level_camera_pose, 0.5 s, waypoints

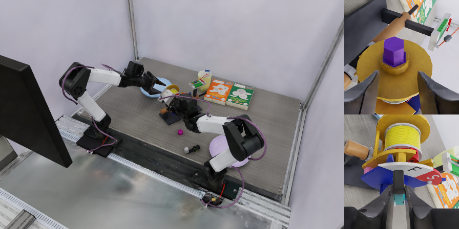R 23 811 935, -38 24 89, 62 -65 44, 12. L -57 841 1099, 72 50 47, 42 -86 28, 39. Camera 1006, 0 69 73, 100 0 0
R506703484462524589562435544012 L486710525572550547542414528039

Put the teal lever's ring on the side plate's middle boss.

R505701485462522590564436543000 L486710525572550548541413528039
